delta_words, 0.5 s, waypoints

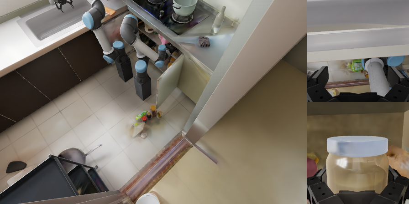R 261 1311 1358, 66 -4 75, 75 1 -66, 77. L -780 990 1447, 34 89 -31, 77 -8 63, 85. Camera 1486, 0 89 45, 100 0 0

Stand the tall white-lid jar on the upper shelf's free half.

R right 65 down 21 near 34 tipnear 2 cw 16 tipleft 1 close 40 L right 0
